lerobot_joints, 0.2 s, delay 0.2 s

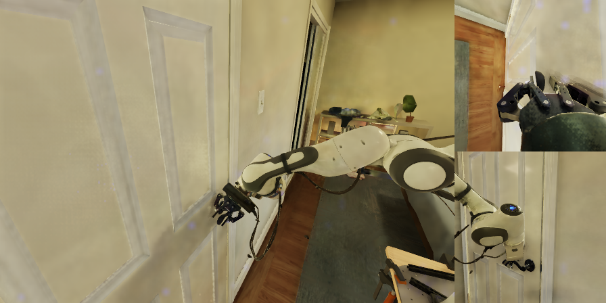R joints 0 43 3 -85 46 151 50, 819 76 136, 45 40 -79, 87 -2 49, 46. Camera 475 636 738, 44 -81 -40, -88 -48 0
{"j1.pos": -0.5, "j2.pos": 43.0, "j3.pos": 3.3, "j4.pos": -85.4, "j5.pos": 46.3, "j6.pos": 150.9, "j7.pos": 49.6, "grip.pos": 52}

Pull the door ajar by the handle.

{"j1.pos": -1.3, "j2.pos": 42.5, "j3.pos": 3.9, "j4.pos": -86.2, "j5.pos": 46.1, "j6.pos": 150.4, "j7.pos": 49.2, "grip.pos": 53}
